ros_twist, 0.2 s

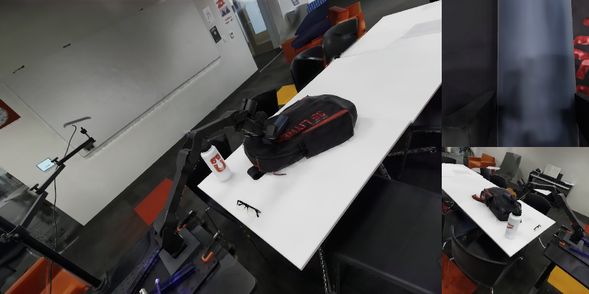R 627 7 160, 54 0 -84, 1 -100 1, 53. Camera 69 -692 690, 36 82 -45, 67 -56 -48

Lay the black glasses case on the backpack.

twist: {linear: {x: -0.001, y: 0.003, z: -0.010}, angular: {x: 0.01, y: 0.06, z: 0.00}}
gripper: {position: 0.042}
